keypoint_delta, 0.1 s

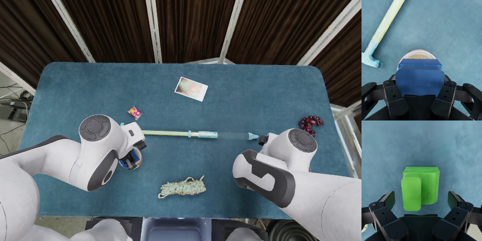R 286 806 95, -4 99 -12, 92 -1 -38, 85. L -191 773 155, 0 100 0, 53 1 -85, 60. Camera 864, 1 93 36, 100 -1 0

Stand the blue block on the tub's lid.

R503532503494499502502500498 L499509503479499532522500464
